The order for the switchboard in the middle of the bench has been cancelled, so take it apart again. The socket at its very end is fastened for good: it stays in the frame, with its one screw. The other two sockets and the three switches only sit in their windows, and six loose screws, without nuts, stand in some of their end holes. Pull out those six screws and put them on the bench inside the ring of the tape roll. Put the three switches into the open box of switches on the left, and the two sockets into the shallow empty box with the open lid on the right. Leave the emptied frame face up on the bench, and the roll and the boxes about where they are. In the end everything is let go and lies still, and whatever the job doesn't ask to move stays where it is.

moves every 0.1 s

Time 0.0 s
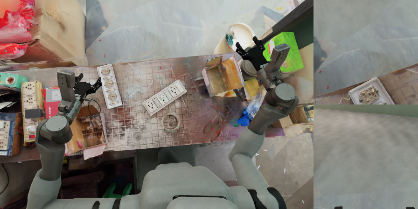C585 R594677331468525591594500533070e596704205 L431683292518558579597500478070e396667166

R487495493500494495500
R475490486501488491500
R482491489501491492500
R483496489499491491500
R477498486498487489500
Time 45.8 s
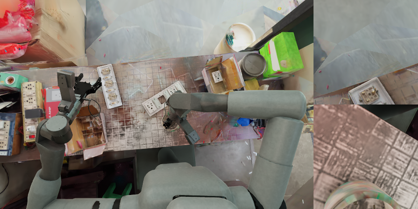C585 R516723239495595469417479448003e590623253 L431683292518558579597500478070e396667166

R500501500499500499514
R500501500499500499507
R500488505
R501476508
R498470517502500501500
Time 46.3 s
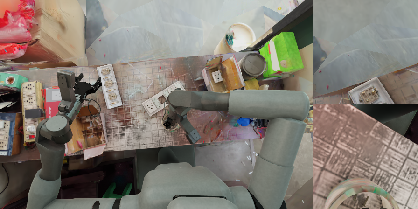C585 R517717240496595468418479447011e590620253 L431683292518558579597500478070e396667166

R496469522
R488482529507501501500
R481496534513501500500
R487501518508500500500
R488502516506500500500e494508503
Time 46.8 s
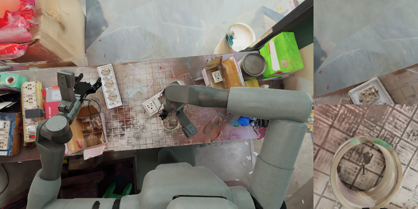C585 R511712252496598481417485446011e586616252 L431683292518558579597500478070e396667166

R487504520507500500500e493510504
R486504517506500501500
R492502509504500501500
R493501508503500501500
R493502509503500500500
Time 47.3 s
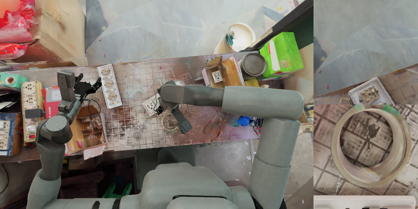C585 R507714259495599490417490444011e584619253 L431683292518558579597500478070e396667166

R492502509503501500500
R494502508503500500500
R495502507
R495501506502500500500
R495501506
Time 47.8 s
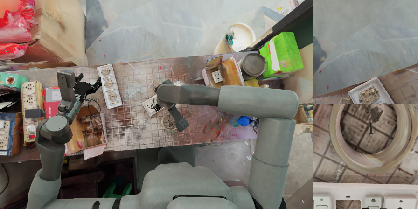C585 R504715263495600495417493444011e581620253 L431683292518558579597500478070e396667166

R495501506502500500500
R496501504
R498500501
hold
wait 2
R499507499500502501500
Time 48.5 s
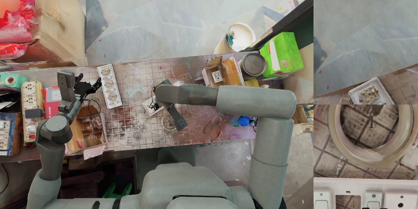C585 R503715265494600497417493445011e580620254 L431683292518558579597500478070e396667166

R499515497500503501500
R501519495
R501519496
R501515497
R500511498e501515502
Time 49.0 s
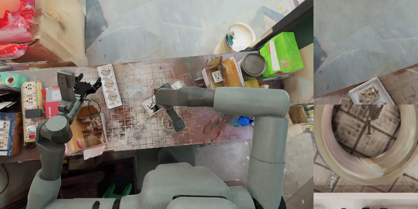C585 R503723263494600497416493446010e580625255 L431683292518558579597500478070e396667166

R500505500500500499495e501511502
R500503499499500500495
R501502499499500500495
hold
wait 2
R501495500500500500508
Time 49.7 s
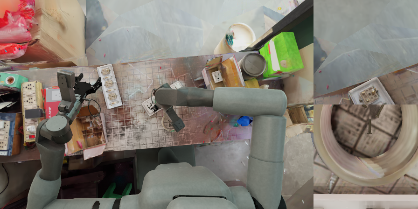C585 R503724264494600497416493446003e580627255 L431683292518558579597500478070e396667166

R501489502
R502481503
R502475503
R501483502
R500493502
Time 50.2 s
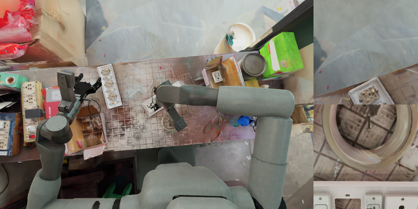C585 R503716264494600497416493446003e582623254 L431683292518558579597500478070e396667166

hold
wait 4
R505491493498500500500
R510482486497500501500
R513482482496500503500
R515486479494500503500
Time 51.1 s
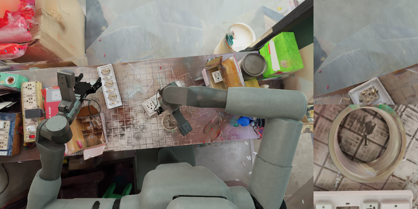C585 R508710258492599491416488446003e588620253 L431683292518558579597500478070e396667166

R517493477493500503500
R517496476493500504500
R516503475493500504500
R514509476493500503500
R508517481494500502500
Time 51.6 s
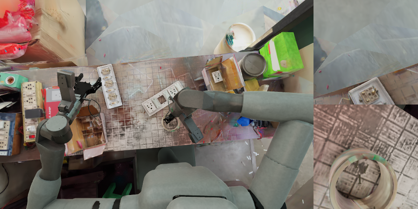C585 R515711246486597479418477448003e599622251 L431683292518558579597500478070e396667166

R502520488495500502500
R499519491496501502500
R500511495
R499509497
R498510497
